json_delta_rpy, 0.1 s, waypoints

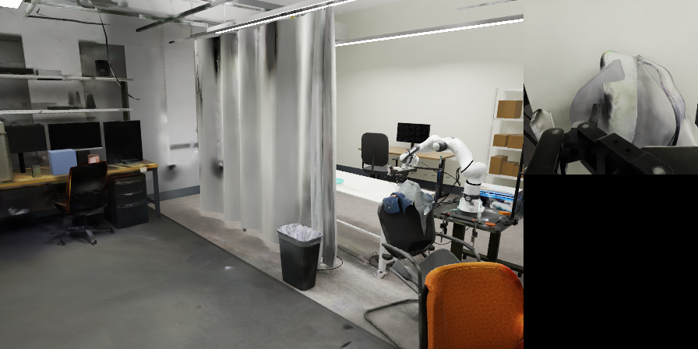R 143 690 92, -24 8 -97, 34 94 0, 88. Camera -3102 -1090 967, 62 75 -22, 77 -64 0

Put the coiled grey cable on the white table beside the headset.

{"arm": {"position": {"x": -0.1, "y": -1.1, "z": 1.7}, "rotation": {"roll": 0.2, "pitch": 0.2, "yaw": 0.1}}}
